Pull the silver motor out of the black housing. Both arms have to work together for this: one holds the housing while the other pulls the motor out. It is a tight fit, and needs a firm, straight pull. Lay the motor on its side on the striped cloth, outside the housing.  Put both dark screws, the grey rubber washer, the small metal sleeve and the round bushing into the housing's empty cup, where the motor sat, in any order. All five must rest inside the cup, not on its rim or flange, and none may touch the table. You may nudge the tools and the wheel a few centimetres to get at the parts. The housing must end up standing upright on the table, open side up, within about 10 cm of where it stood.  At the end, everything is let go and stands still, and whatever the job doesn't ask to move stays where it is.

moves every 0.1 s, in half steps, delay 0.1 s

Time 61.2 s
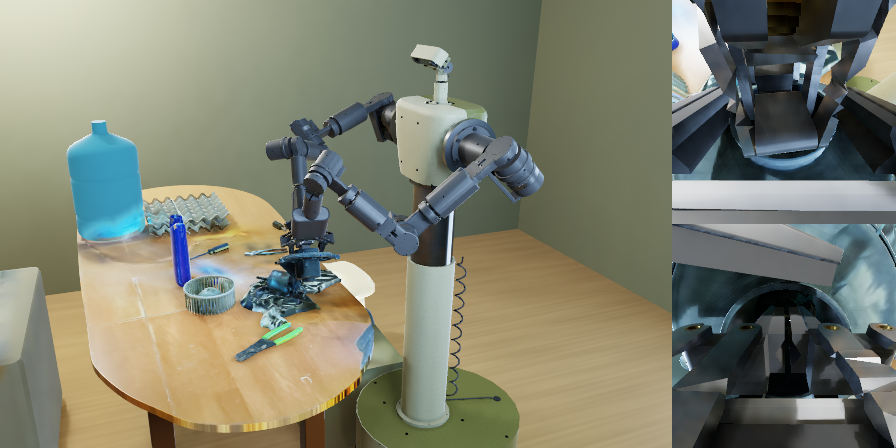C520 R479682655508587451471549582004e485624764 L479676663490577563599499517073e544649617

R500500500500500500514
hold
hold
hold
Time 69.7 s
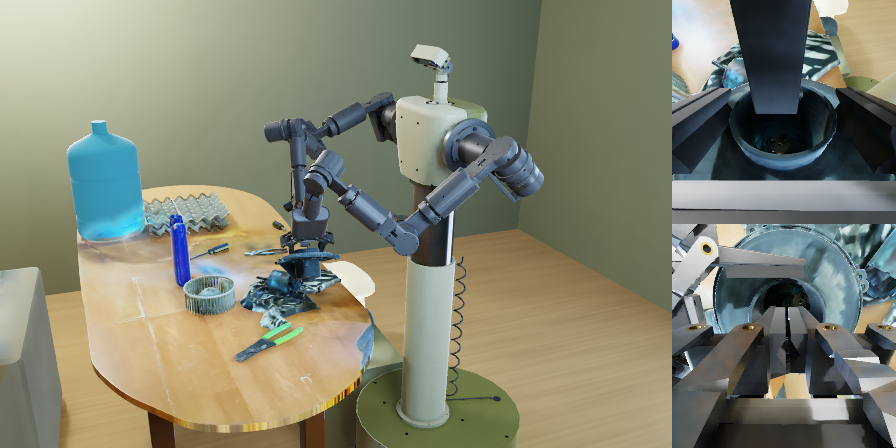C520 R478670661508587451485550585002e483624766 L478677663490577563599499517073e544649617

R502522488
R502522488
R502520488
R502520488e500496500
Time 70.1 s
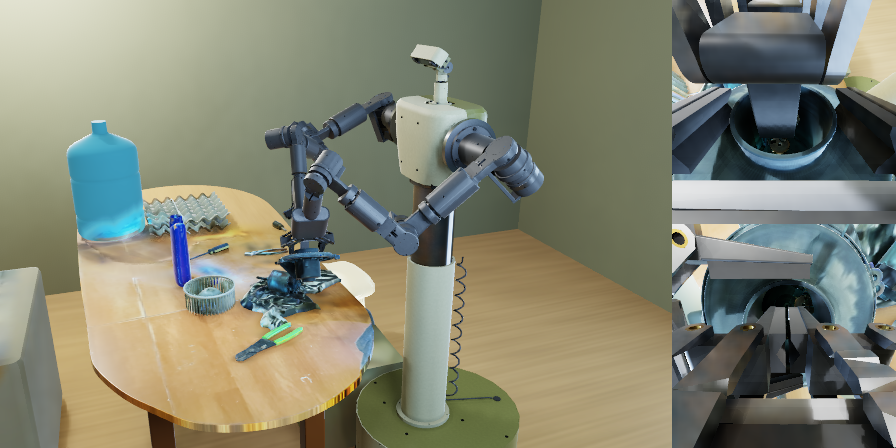C520 R478675658508587451485550585002e484625765 L478677663490577563599499517073e544649617

R502522488e500496500
R504524489
R503520486
R502520488
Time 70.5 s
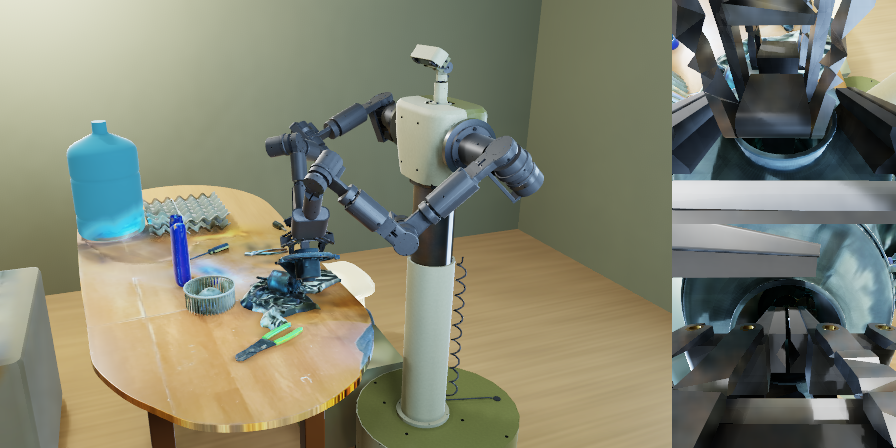C520 R479680656508587451485550585002e485625764 L478677663490577563599499517073e544649617

R502522488
R503512492500500500517
R503502499500500500517
R500500500500500500514
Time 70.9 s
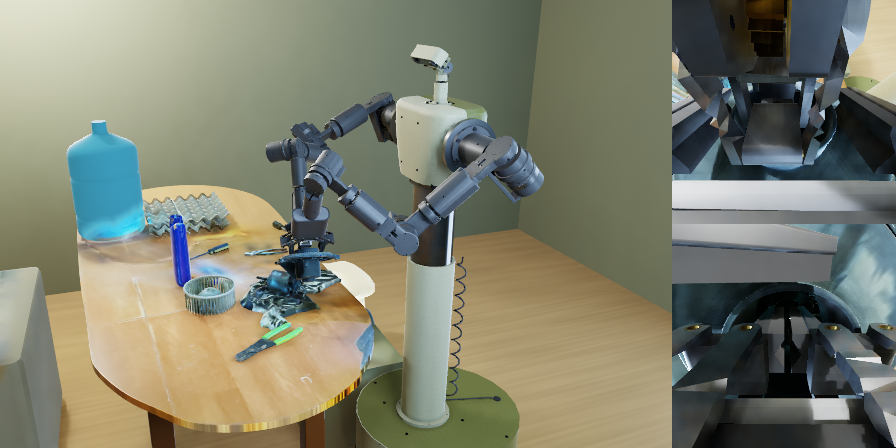C520 R479683654508587451485550585009e487626762 L478677663490577563599499517073e544649617

hold
hold
hold
hold
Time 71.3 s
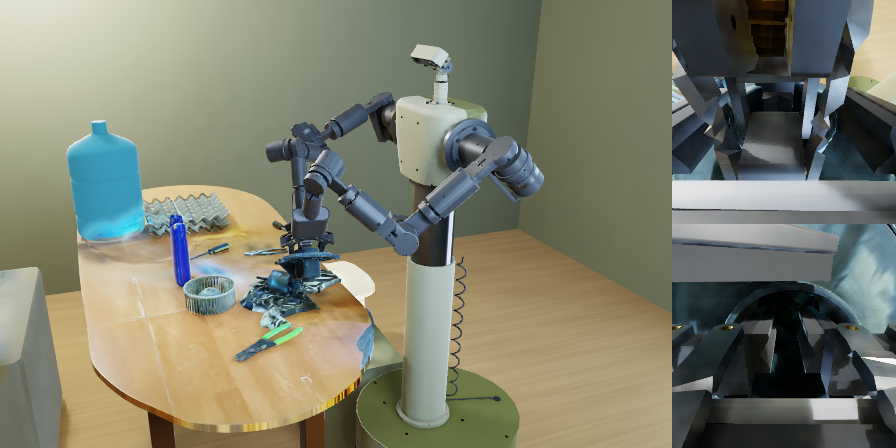C520 R479683654508587451485550585017e487626763 L478677663490577563599499517073e544649617

R499482510
R497466520
R496460522
R494460523e477480522
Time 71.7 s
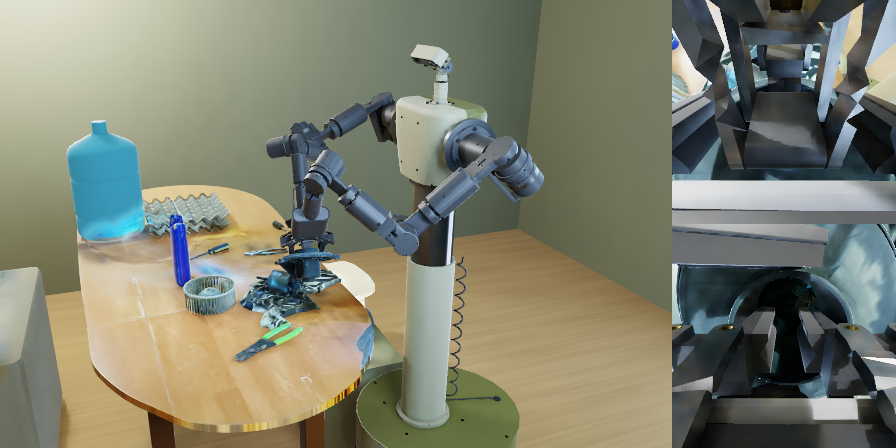C520 R480678657508587451485550585017e485625765 L478677663490577563599499517073e544649617

R494460523e477476522
R494458523
R496460530506496502513
R495460537513490505513
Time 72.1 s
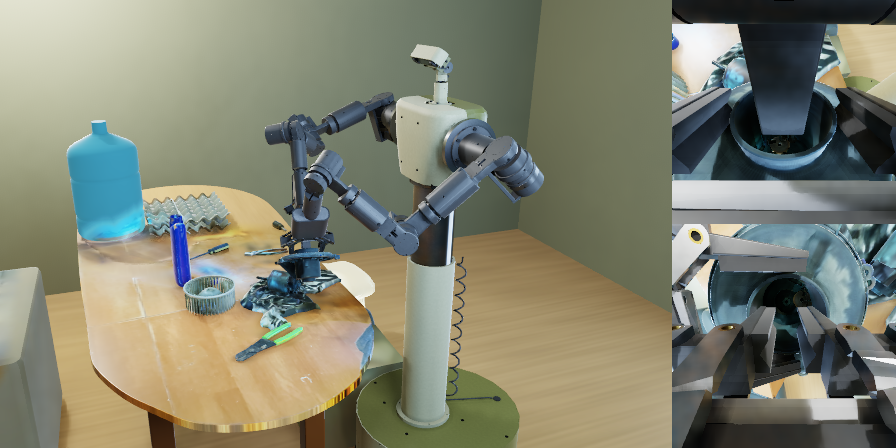C520 R479670662508588453484548586020e481619767 L478677663490577563599499517073e544649617

R497460539515490505510
R497458537515490505500
R497476520508494503500
R499494504
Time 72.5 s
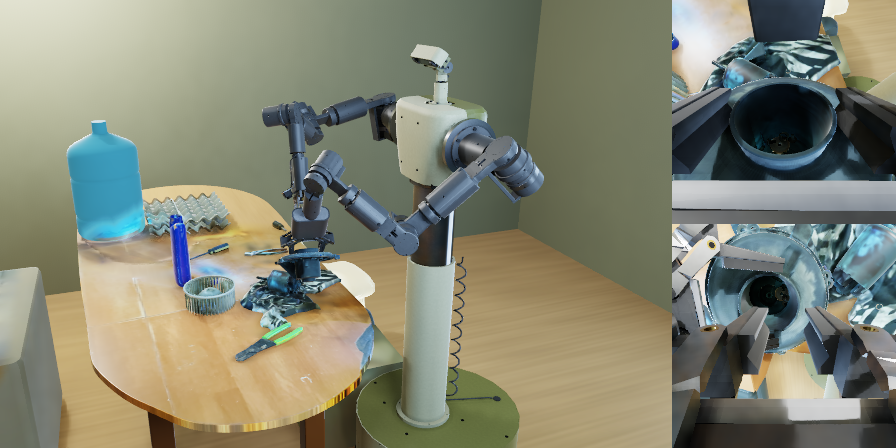C520 R477662669508592461477540589029e480611766 L478677663490577563599499517073e544649617

hold
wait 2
R493512514503498503500e495508509
R477548553510494508500e482528532
R460590605517490511500e469552561
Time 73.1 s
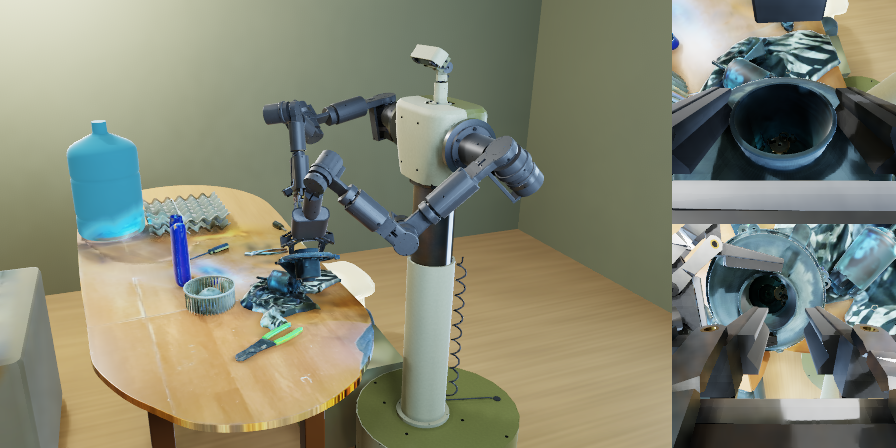C520 R476664672507593463474538589029e479612768 L478677663490577563599499517073e544649617

R457624648525486513500e466570588
R465642681531482513500e472578602
R484644698535480510500e480576608
R503626688534480506500e491566603
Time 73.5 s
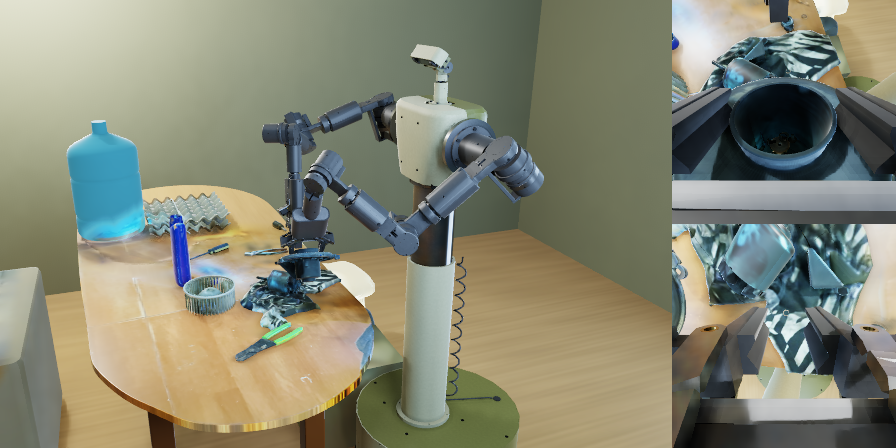C520 R469694710500599486458513590029e474627787 L478677663490577563599499517073e544649617

R514596656528482504500e498550582
R514558598516488502500e502530554
R505522538506496500500e500512523
R501504509
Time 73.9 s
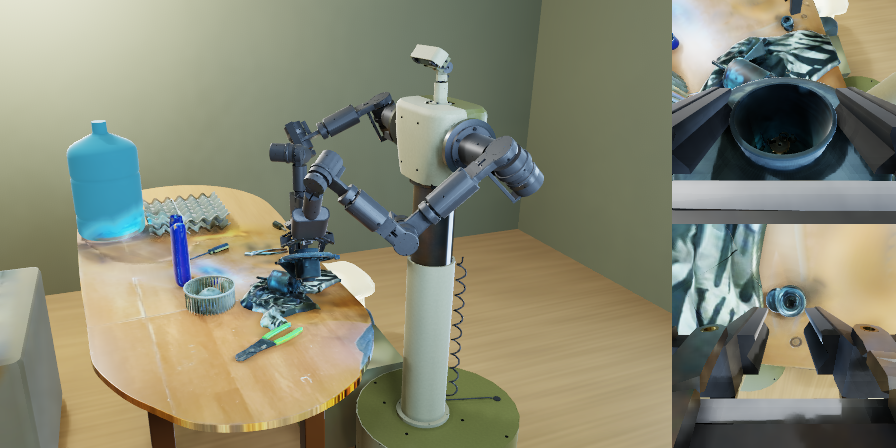C520 R471708733500600500451500587029e473635801 L478677663490577563599499517073e544649617

R500500500
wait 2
R494518498e504506501
R484548496e508518503
R484554498e509520503
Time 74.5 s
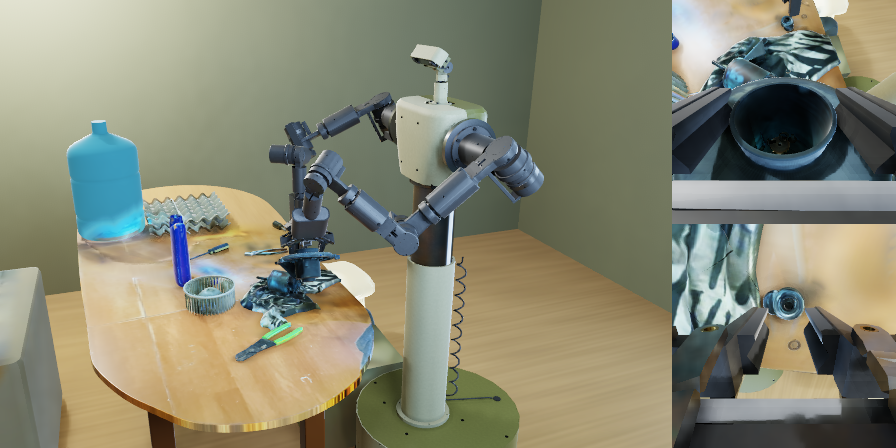C520 R470711733499600500450500587029e473636801 L478677663490577563599499517073e544649617

R494528500e506512502
R500504500
hold
hold
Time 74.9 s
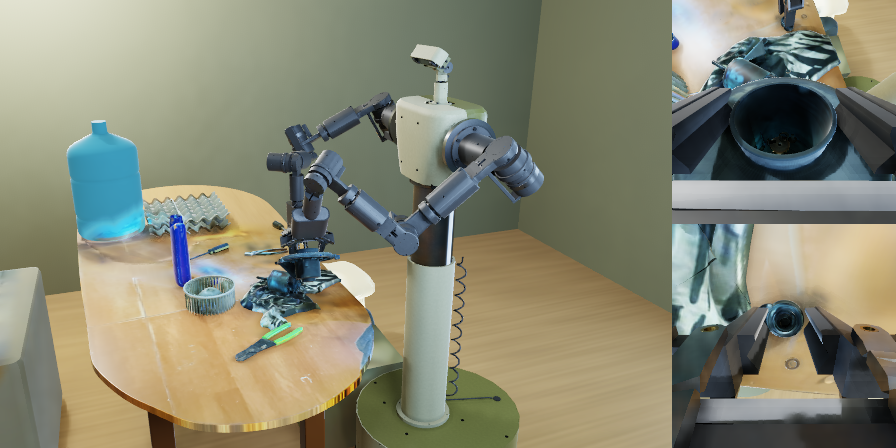C520 R468716733499600500451499587029e474639801 L478677663490577563599499517073e544649617

hold
R504510501
R508520503
R506514502500500500471
R502504501500500500471
R502500501501500498481
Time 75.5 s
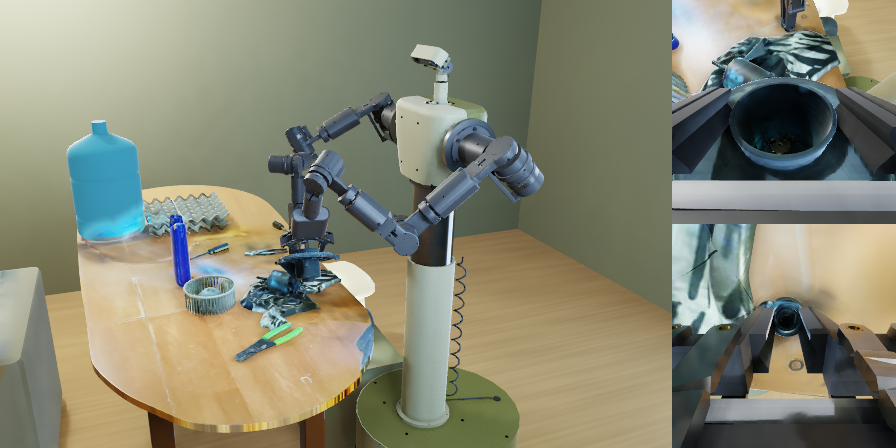C520 R469718732499600500450500587014e475640802 L478677663490577563599499517073e544649617

R500496500500500500493
R500500500500500500493
R500500500500500500493
R500486500
R500472500
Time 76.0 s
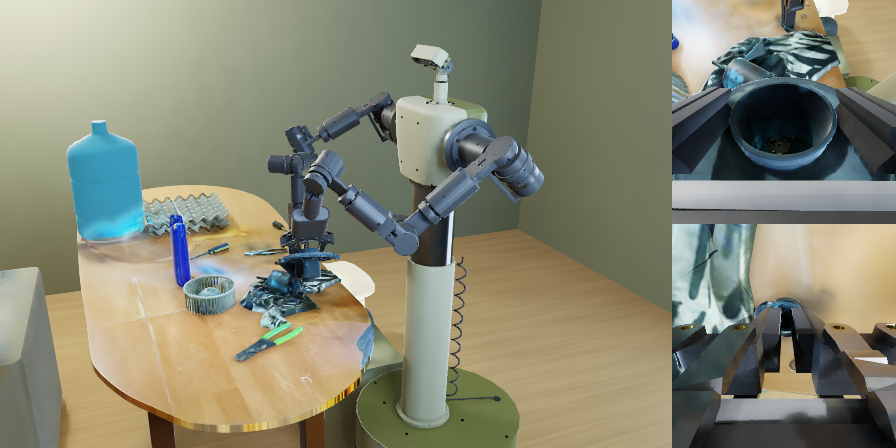C520 R470717732500600500450500587008e475639802 L478677663490577563599499517073e544649617

R500456500487508495493
R501444498474518491493
R502424475472520490493
R506408453472520490493
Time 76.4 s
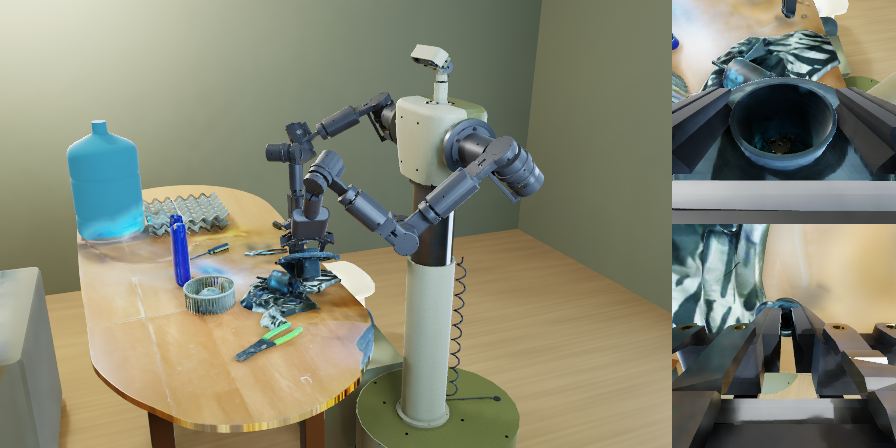C520 R470707731503599488458513590008e473638809 L478677663490577563599499517073e544649617

R507404445470520489493
R505404444470520489493
R507404445470520489493
R507404445469520491493
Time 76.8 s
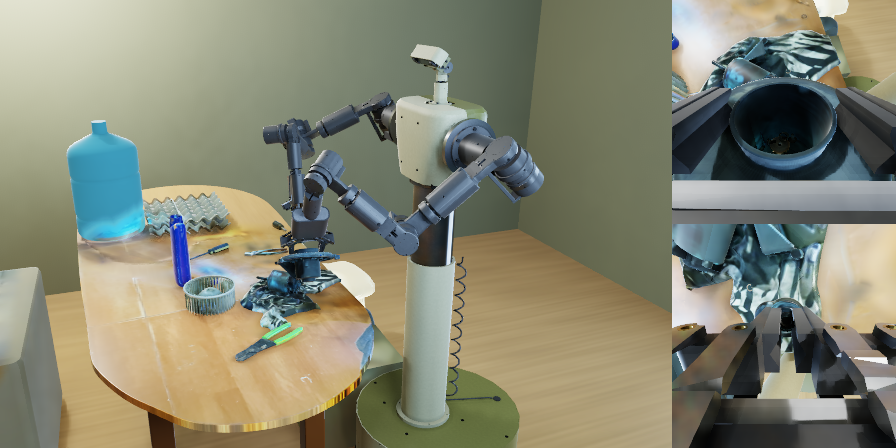C520 R472687720508593465474536590008e472636812 L478677663490577563599499517073e544649617

R503446469482510496493
R500486494
hold
hold
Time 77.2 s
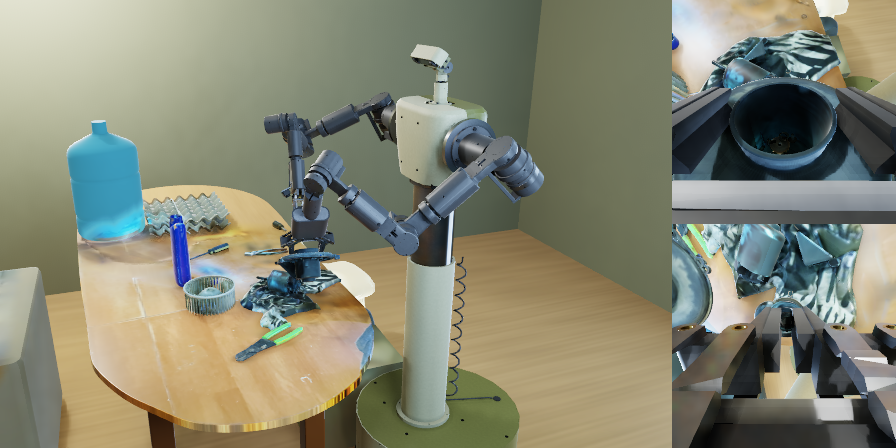C520 R472676714508588454481547586008e471635812 L478677663490577563599499517073e544649617

hold
R497498486e500498487
R490486452496502499493e498496457
R486474408492504497493e502490424
R489466377492506499493e506482394
R501464360494504500493e517474376
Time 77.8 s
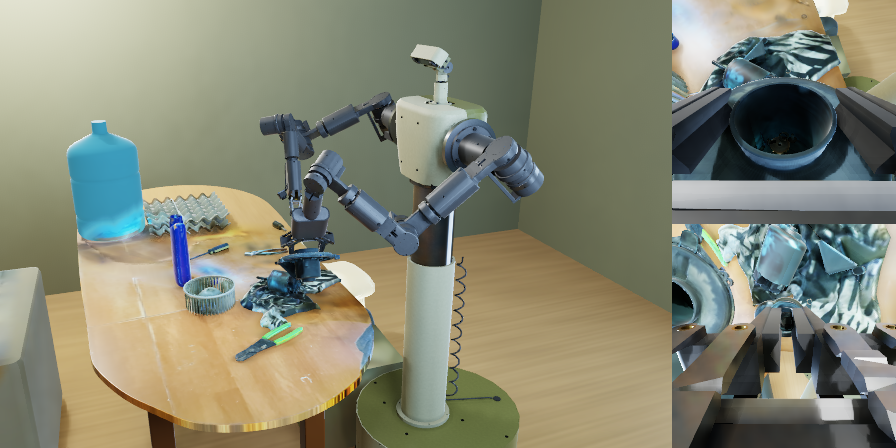C520 R470674701508587452484549586008e472633802 L478677663490577563599499517073e544649617

R518468356e528466370
R533474367e536462377
R542480388501498498493e540464395
R542490417e537470420
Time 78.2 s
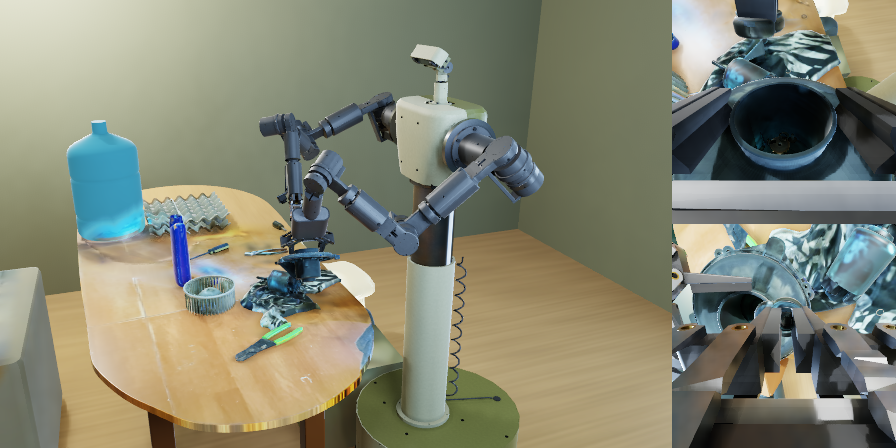C520 R474668670508586450486550585008e478627776 L478677663490577563599499517073e544649617

R530494451502498501493e525482454
R512498483e511492481
R503500497
hold
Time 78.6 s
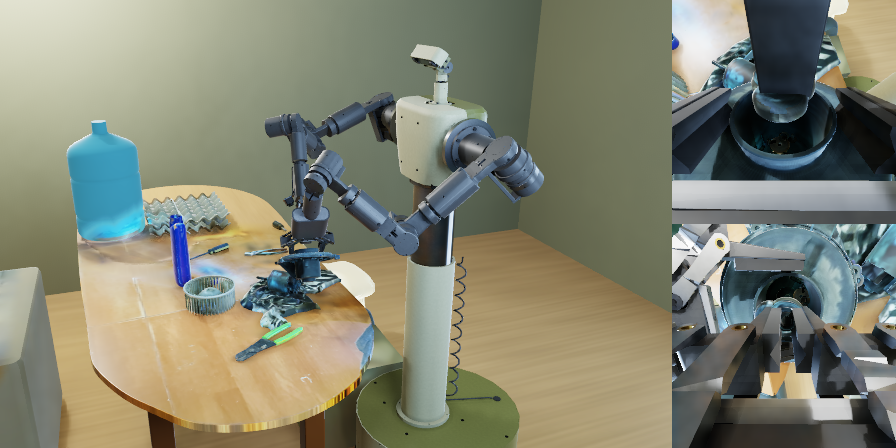C520 R479666663508587451485550585008e482623767 L478677663490577563599499517073e544649617

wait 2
R501510498
R502520494
R503524492
R503524492
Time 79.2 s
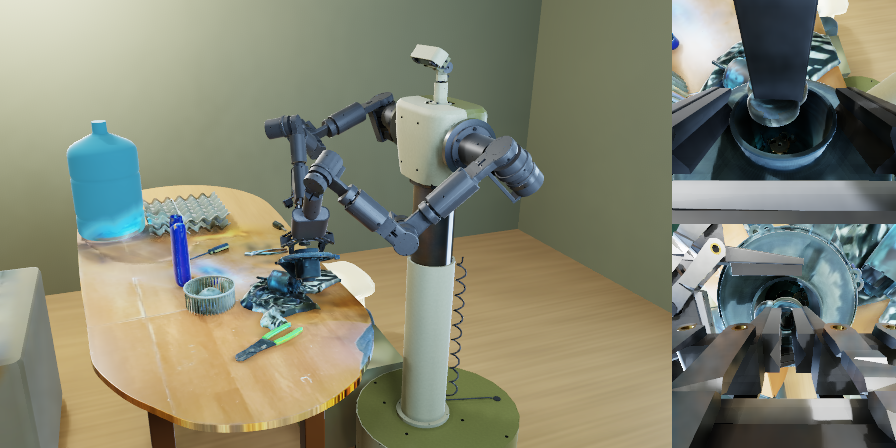C520 R478668663508587450485550585008e482624767 L478677663490577563599499517073e544649617

R503524491
R502522488
R502522488
R503524486e501498498
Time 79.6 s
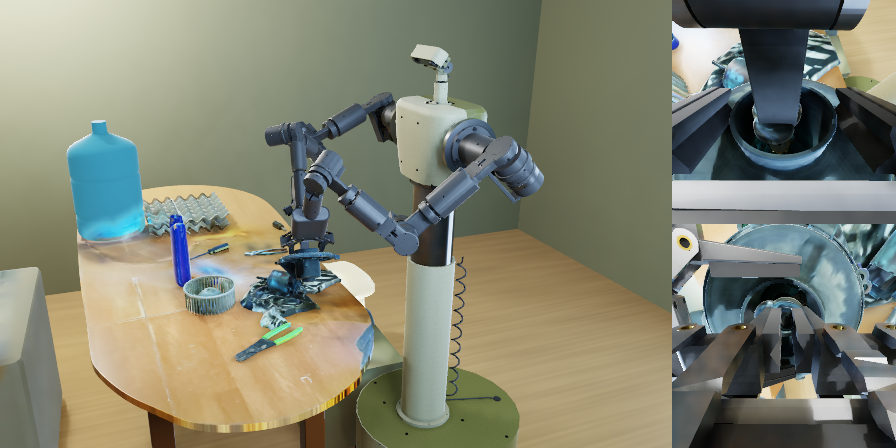C520 R478674660508587451485550585008e484626767 L478677663490577563599499517073e544649617

R503524486e501496498
R502520488
R503522486
R503524486
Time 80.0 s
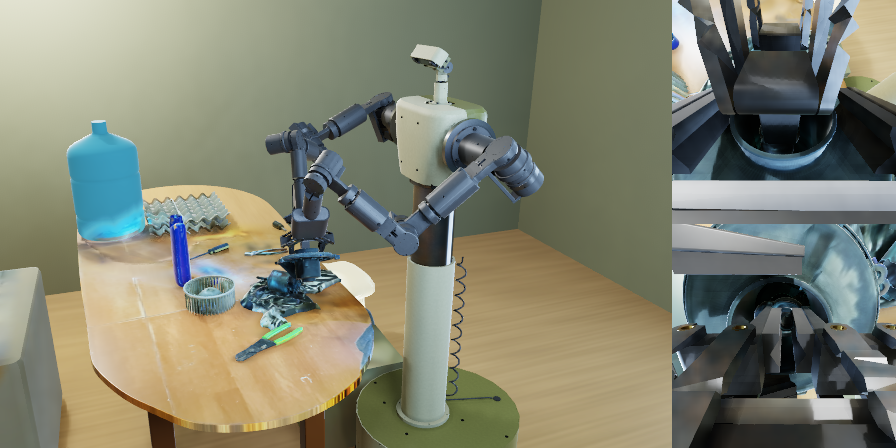C520 R479679658508587451485550585008e484627766 L478677663490577563599499517073e544649617

R503522486
R505524487
R503514492500500500514
R501502498500500500514
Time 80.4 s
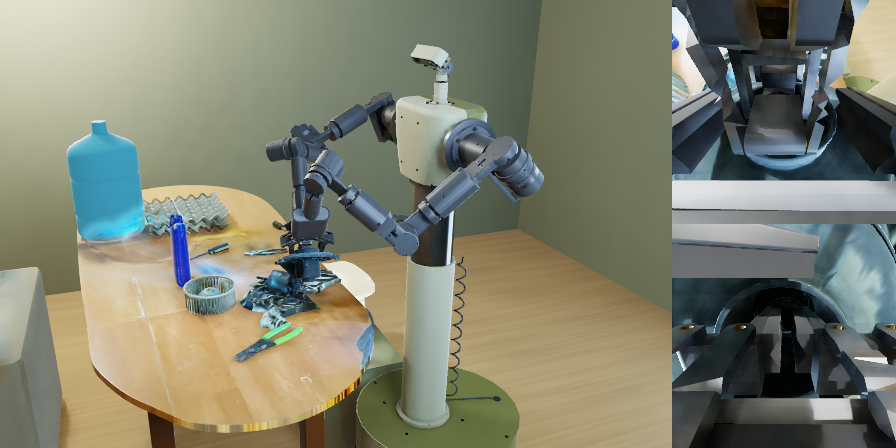C520 R479683655508587451485550585008e486628764 L478677663490577563599499517073e544649617

R500498500500500500513
hold
hold
hold
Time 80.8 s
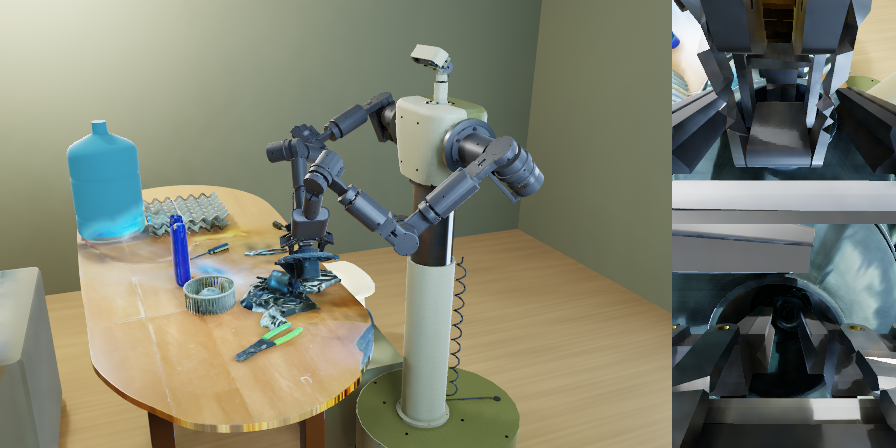C520 R479684655508587451485550585020e486628764 L478677662489577563598499517073e544649617

hold
R497476514
R494450528
R494444534
R492444533
R492430540500500500540e468462529
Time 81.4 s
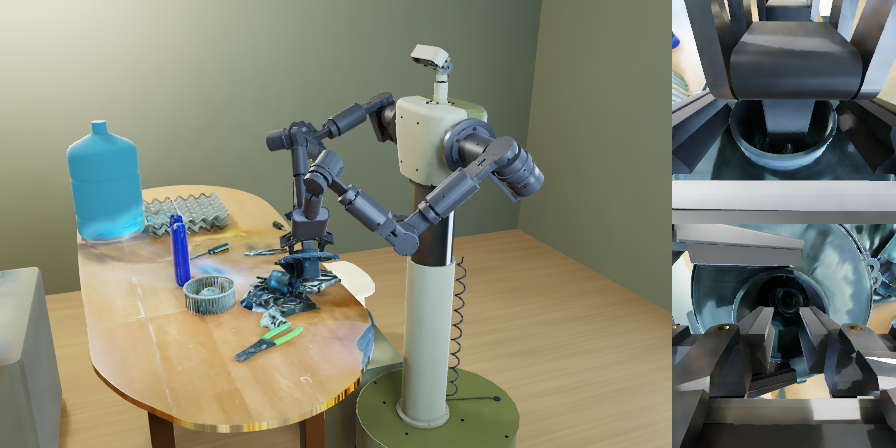C520 R479674660508587451485550585020e483625767 L478677662489577563598499517073e544649617

R491416548500500500540e464454534
R494450530500500500540
R497488508500500500528
R499500502500500500516
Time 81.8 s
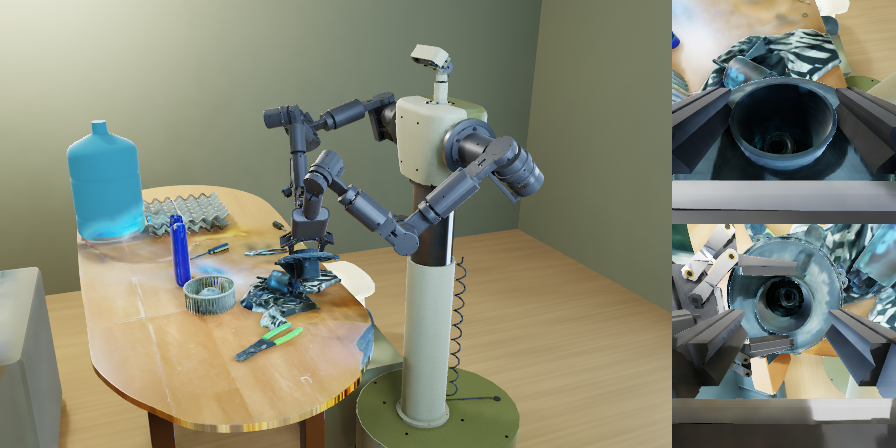C520 R477661667508586450485550585066e478618772 L478677662489577563598499517073e544649617

R500500500500500500508
hold
hold
hold
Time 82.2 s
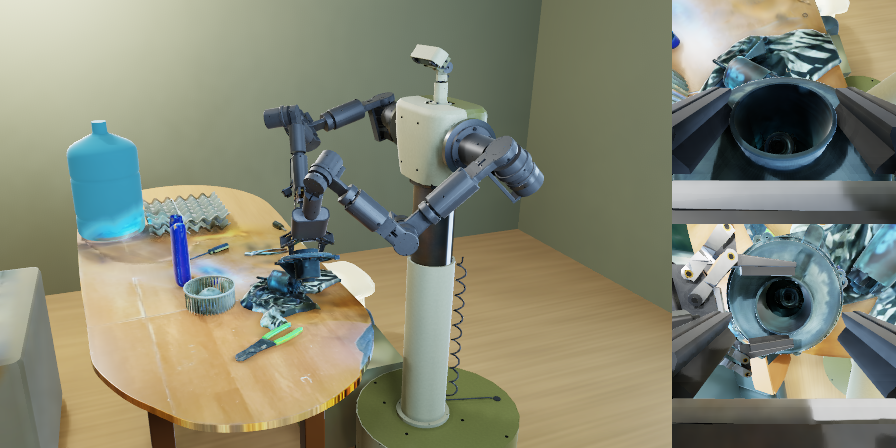C520 R477661667508586450485550585076e478618772 L478677662489577563598499517073e545650616

L503504497503500499490e505506493
L511520493511500500490e521522478
L520540486521502501490e542542460
L530552475529500502490e563556444
L539554463533496503490e584562432
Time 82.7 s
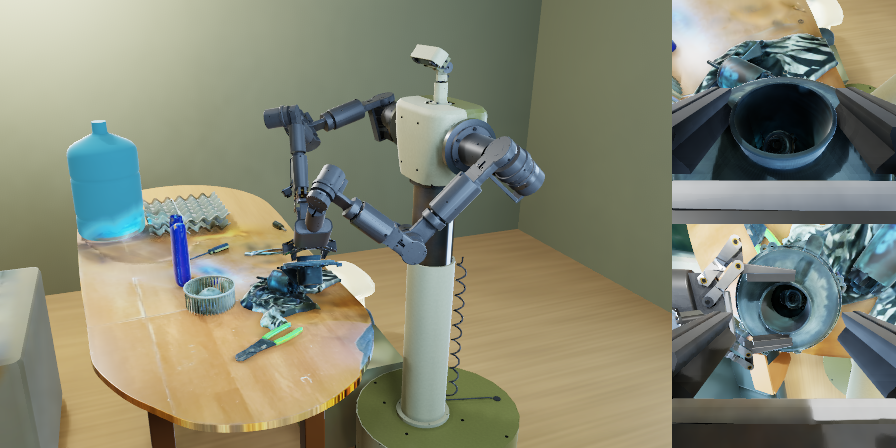C520 R477661667508586450485550585076e478618772 L481682660489569571599499516073e551655610

L546552455535492504490e598560427
L547544445532486505490e609552427
L548534438530484506490e612540432
L544526437526482505490e606526440
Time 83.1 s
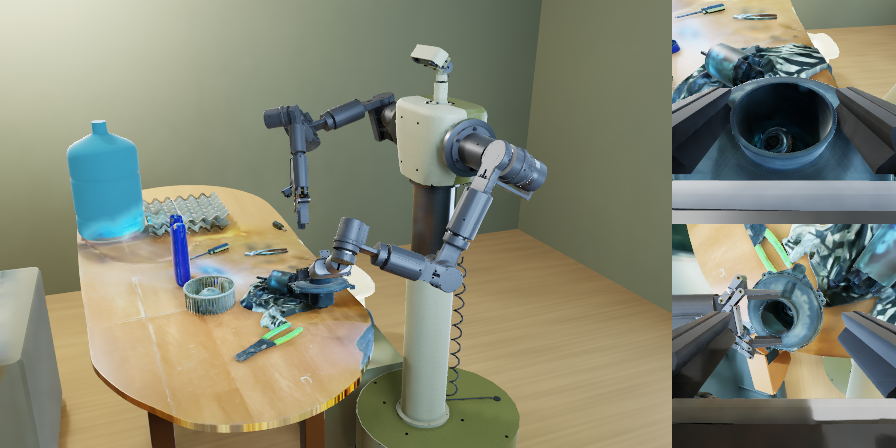C520 R477661667508586450485550585076e478618772 L491692649479546586597500524073e574667594

L534516440519482505490e592514450
L526510452513486505490e571506462
L516506472508492503490e542500477
L508502490e515500493
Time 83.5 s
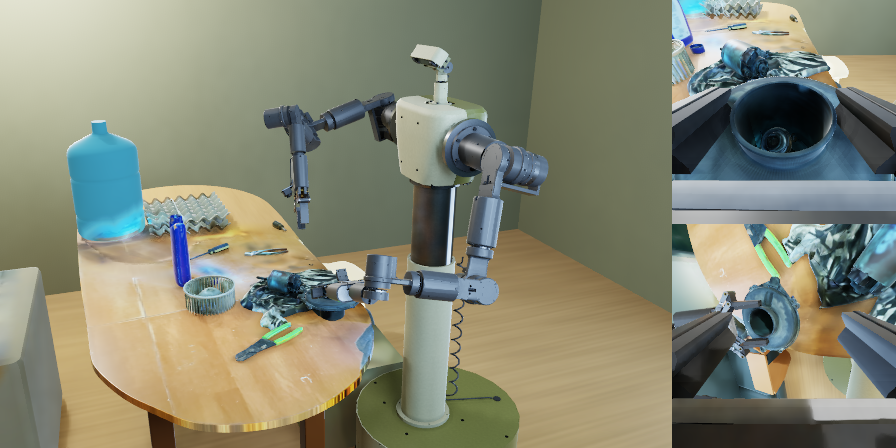C520 R477661667508586450485550585076e478618772 L497694639468536588594500534073e589670586

hold
hold
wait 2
L500508500
L500516500
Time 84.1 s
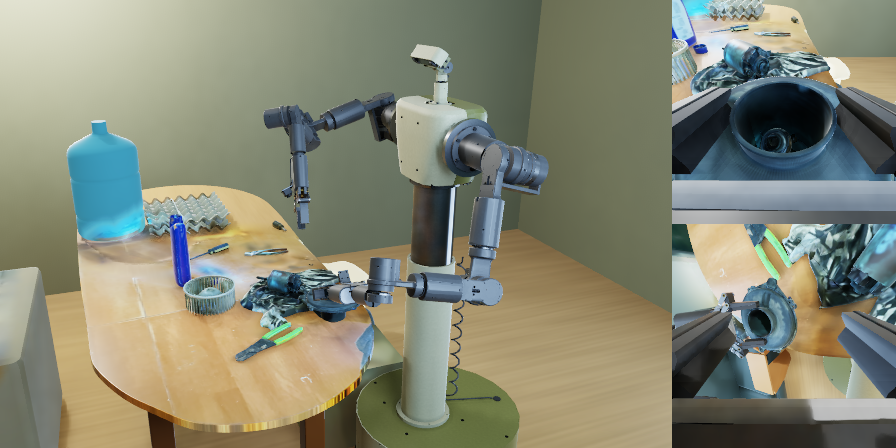C520 R477661667508586450485550585076e478618772 L497694639468536588594500534073e590670585

L500518500
L500520500
L500518500
L500516500
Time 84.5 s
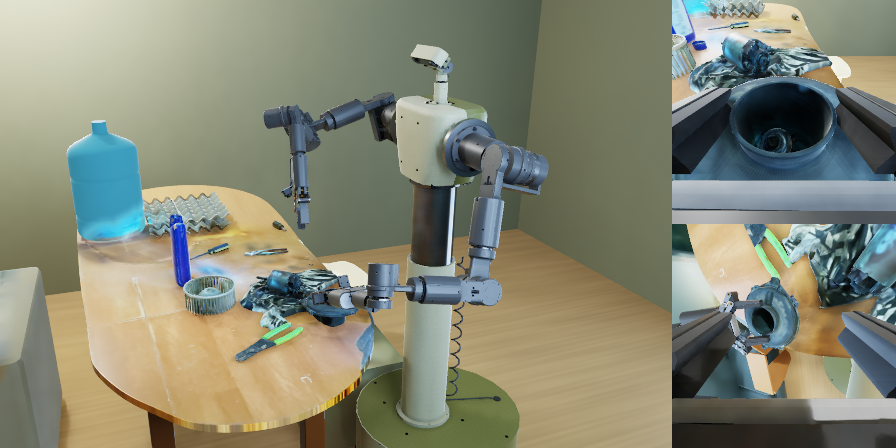C520 R477661667508586450485550585076e478618772 L497698638468536588594500534073e590670586

L500508500501500498514
L500502500500500500505
L500500500500500500505
hold
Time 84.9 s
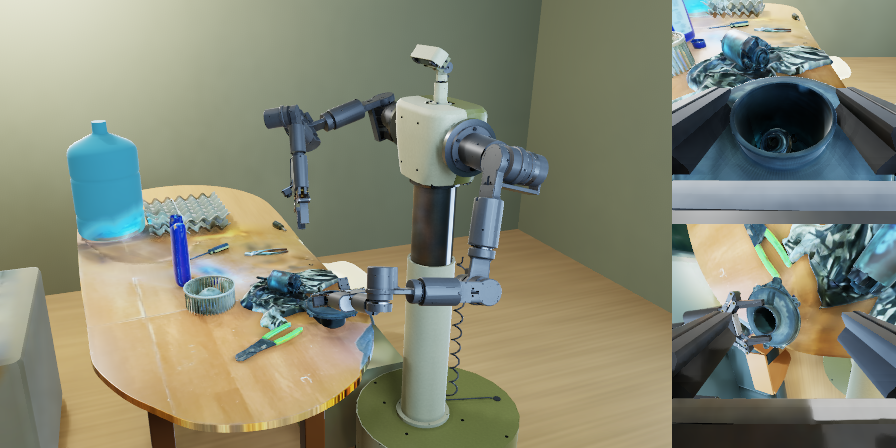C520 R477661667508586450485550585076e478618772 L497699639468535588594500534074e590670586

hold
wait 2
L502482494
L504462489
L509452476
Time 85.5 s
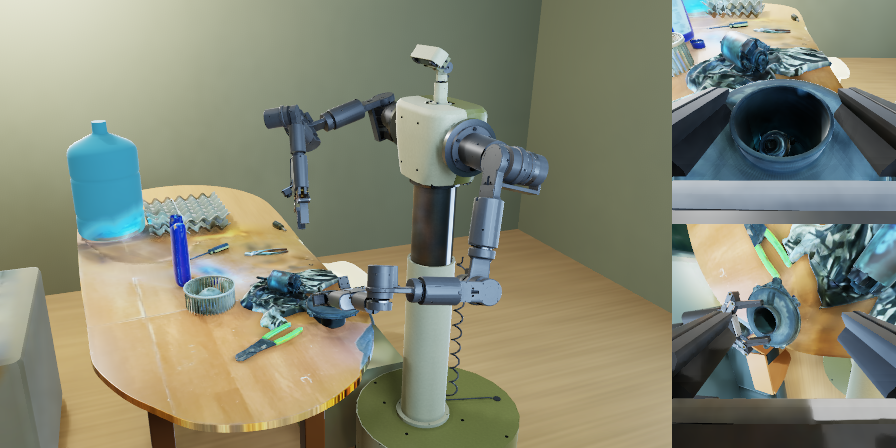C520 R477661667508586450485550585076e478618772 L497697638468535588594499534075e590670585

L514448460
L516446457
L513446458
L506470477
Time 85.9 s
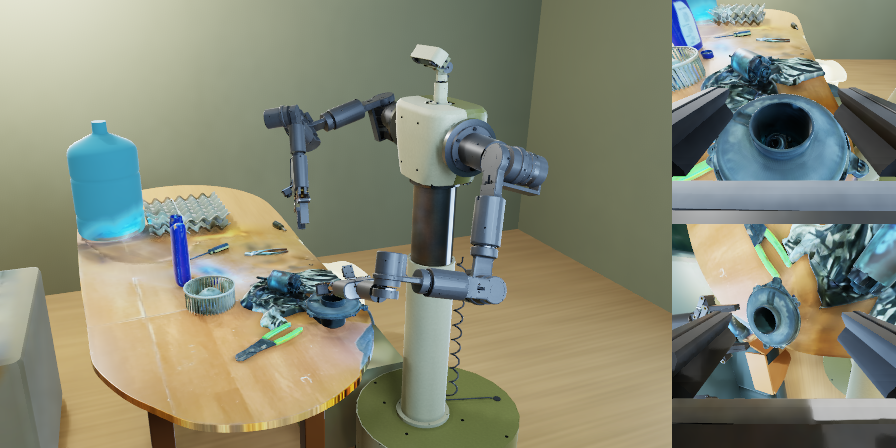C520 R477661667508586450485550585076e478618772 L500686631468535588594499534075e591666580

L502492494
hold
hold
hold
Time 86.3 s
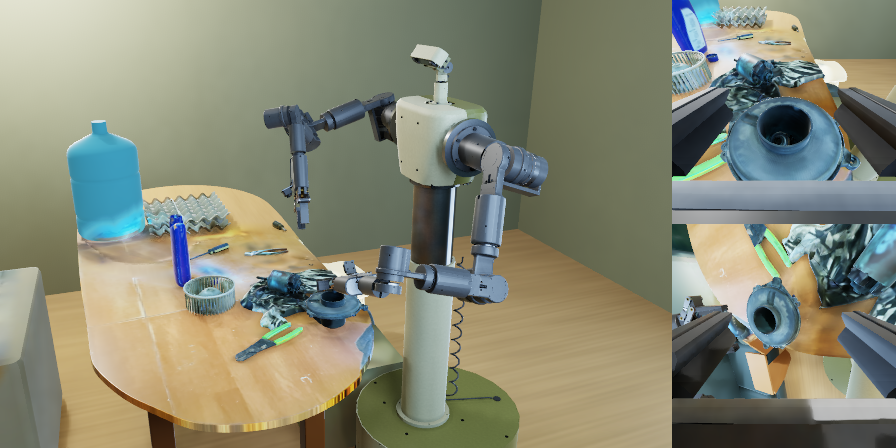C520 R477661667508586450485550585076e478618772 L500683628468535588594500534075e591665578

hold
hold
hold
hold
